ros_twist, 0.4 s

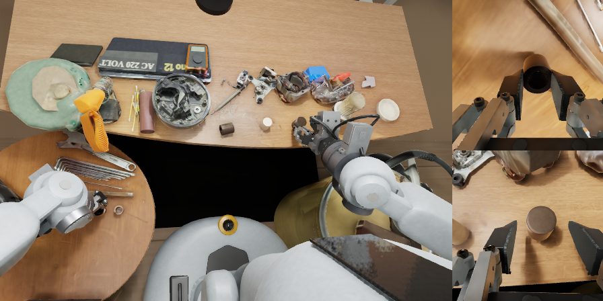R 398 -171 41, 66 -3 -75, -4 -100 0, 54. L 192 388 -116, -2 -2 -100, 66 -75 0, 27. Camera 149 201 705, 25 -21 -95, -5 -98 20

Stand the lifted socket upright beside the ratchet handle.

right_twist: {linear: {x: 0.016, y: -0.001, z: -0.024}, angular: {x: -0.01, y: 0.00, z: 0.02}}
right_gripper: {position: 0.055}
left_twist: {linear: {x: 0.000, y: -0.001, z: -0.023}, angular: {x: 0.00, y: 0.00, z: 0.00}}
left_gripper: {position: 0.016}
